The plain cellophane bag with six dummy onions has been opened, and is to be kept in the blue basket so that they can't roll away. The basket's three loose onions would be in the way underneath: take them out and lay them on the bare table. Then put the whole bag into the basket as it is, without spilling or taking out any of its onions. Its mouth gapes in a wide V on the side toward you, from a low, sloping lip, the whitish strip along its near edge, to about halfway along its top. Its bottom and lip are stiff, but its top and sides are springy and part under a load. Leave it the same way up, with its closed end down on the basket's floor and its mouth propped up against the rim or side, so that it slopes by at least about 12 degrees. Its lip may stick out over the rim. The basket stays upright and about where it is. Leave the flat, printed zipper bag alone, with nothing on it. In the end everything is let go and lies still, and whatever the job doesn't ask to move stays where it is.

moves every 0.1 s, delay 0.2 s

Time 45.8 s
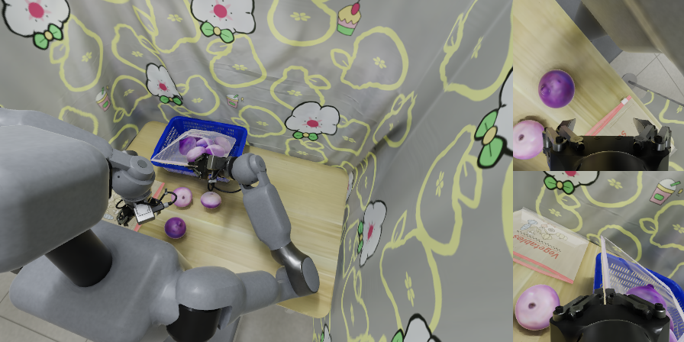C557 R433701383420548535513456589002e530705284 L407702328471596501417475450087e367564327

R501503500
R501502500
R501502500
hold
hold
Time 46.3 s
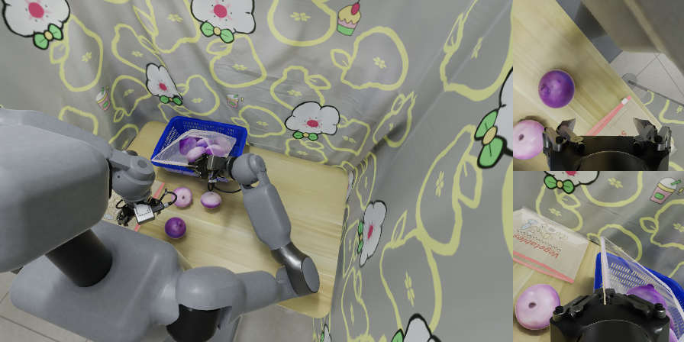C557 R433701383420548535513456589002e530705284 L407702328471596501417475450087e367564327

hold
R500500500500500500517
R500500500500500500517
R500500499500500500513
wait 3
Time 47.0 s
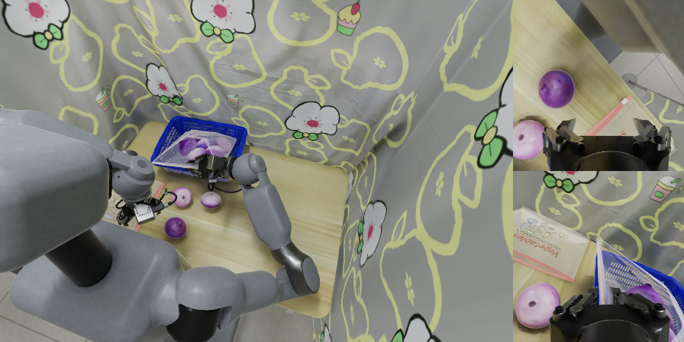C557 R434702384420548535513457589017e531705283 L407702328471596501417475450087e367564327

hold
R507495497
R514491494
R519481493501500500510
R520472491501500500511
R517458494501500499533e519476506
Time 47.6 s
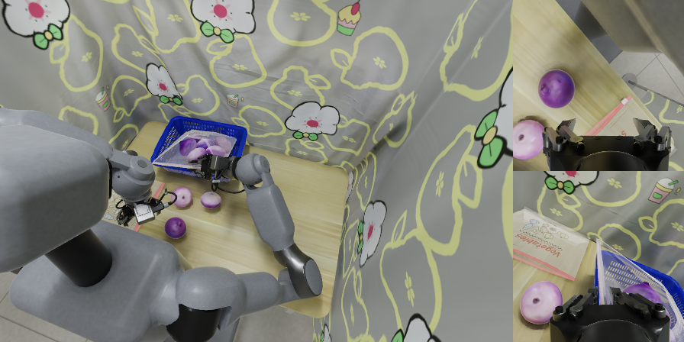C557 R437699382420548535513457589018e533703282 L407702328471596501417475450087e367564327

R512448496501500499527e520470515
R506466499501500499517
R502489500
hold
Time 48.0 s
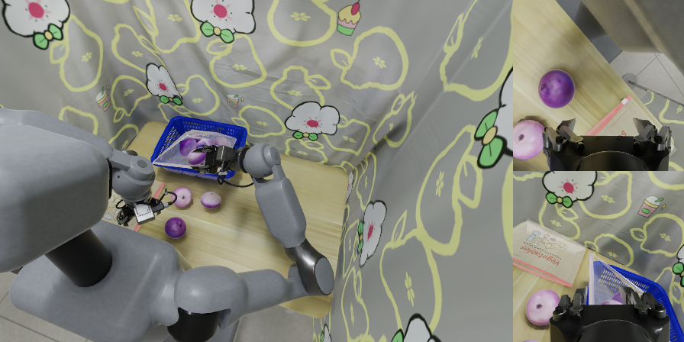C557 R444683379420549535513457589050e539695284 L407702328471596501417475450087e367564327

hold
hold
hold
hold
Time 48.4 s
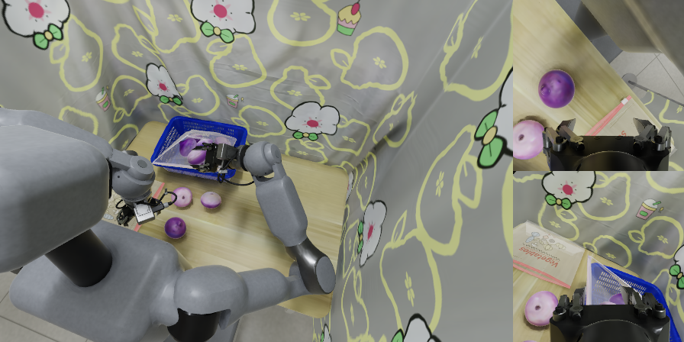C557 R444682379420549535513456589051e539694285 L407702328471596501417475450087e367564327

hold
hold
hold
hold
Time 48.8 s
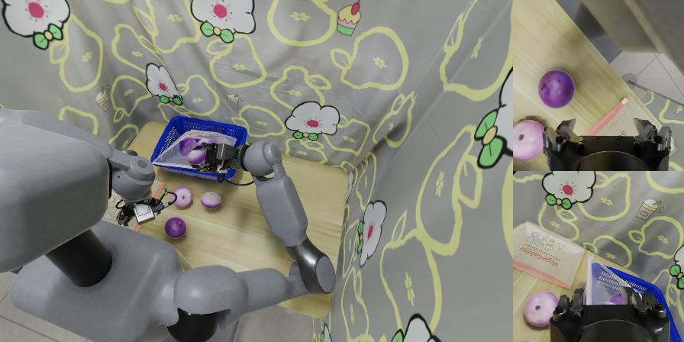C557 R444682379420549535513456589051e539694285 L407702328471596501417475450087e367564327

hold
hold
hold
hold
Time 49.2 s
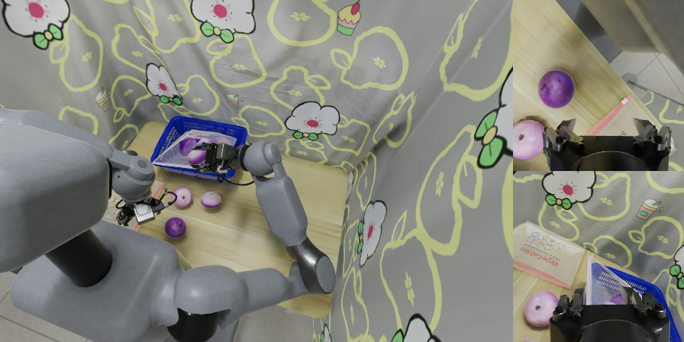C557 R444682379420549535513456589051e539694285 L407702328471596501417475450087e367564327

done
